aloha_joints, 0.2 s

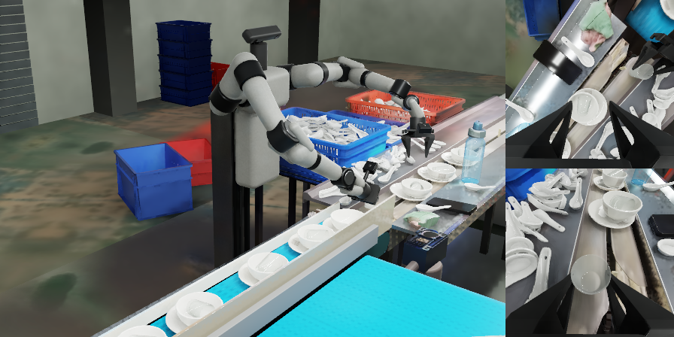R joints -48 8 -91 -73 40 0 -17, 386 204 24, -4 83 -56, 100 4 0, 46. L joints -10 85 -1 -121 25 46 -61, 487 355 168, 20 -27 -94, -81 -58 0, 59. Torso joints 709. Base. Camera 1203 -1578 835, -57 75 -34, 80 60 0
[-0.175, 1.476, -0.022, -2.117, 0.444, 0.809, -1.059, 0.66, -0.841, 0.140, -1.593, -1.272, 0.701, -0.004, -0.304, 0.51, 0.709, 0.000, 0.000, 0.000]

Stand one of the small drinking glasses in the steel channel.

[-0.175, 1.476, -0.022, -2.117, 0.444, 0.809, -1.059, 0.65, -0.825, 0.131, -1.593, -1.247, 0.689, -0.013, -0.308, 0.49, 0.709, 0.000, 0.000, 0.000]
